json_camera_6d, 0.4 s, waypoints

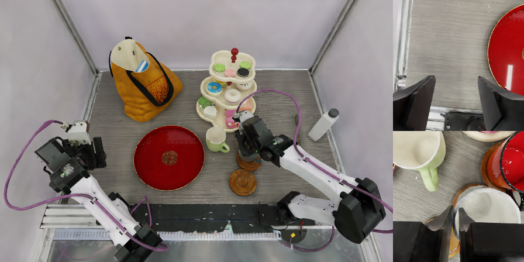R 176 60 933, -26 -11 96, 90 -38 20, 7. L -351 82 822, -6 -33 94, 100 -9 3, 60. Camera 961, -2 -50 -87
{"right": {"position": [0.176, 0.060, 0.933], "rotation": [-0.340, -0.919, -0.201, 0.904, -0.378, 0.198], "gripper": 0.007}, "left": {"position": [-0.351, 0.082, 0.822], "rotation": [-0.070, -0.939, -0.338, 0.996, -0.086, 0.032], "gripper": 0.060}}

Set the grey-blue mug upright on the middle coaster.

{"right": {"position": [0.179, 0.071, 0.931], "rotation": [-0.342, -0.918, -0.200, 0.904, -0.379, 0.198], "gripper": 0.000}, "left": {"position": [-0.351, 0.082, 0.823], "rotation": [-0.071, -0.939, -0.336, 0.996, -0.086, 0.031], "gripper": 0.060}}
